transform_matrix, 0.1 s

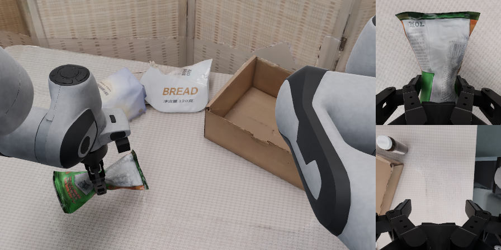R 333 -253 316, -1 2 -100, -100 3 1, 85. L 392 216 99, 0 0 -100, -87 -50 0, 53. Camera -149 -91 991, 63 12 -77, 18 -98 0
right matrix: -0.027 -1.000 -0.006 0.333 -0.999 0.027 0.019 -0.253 -0.018 0.007 -1.000 0.316; gripper: 0.085
left matrix: 0.495 -0.869 0.000 0.392 -0.869 -0.495 -0.002 0.216 0.002 0.001 -1.000 0.099; gripper: 0.053

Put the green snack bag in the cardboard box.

left matrix: 0.450 -0.893 0.024 0.409 -0.893 -0.450 -0.002 0.194 0.012 -0.021 -1.000 0.107
